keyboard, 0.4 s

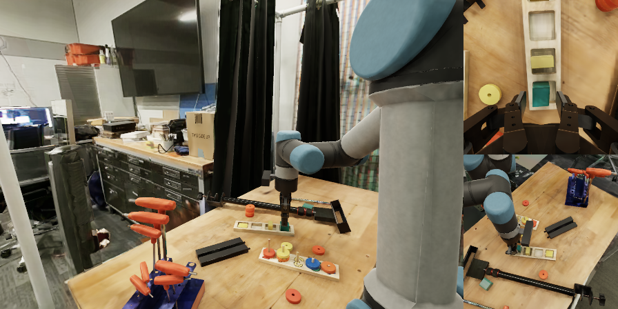R 176 408 712, 0 100 0, 23 0 97, 40. Camera 465, 0 24 97, 100 2 0

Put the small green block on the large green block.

> f3 x1
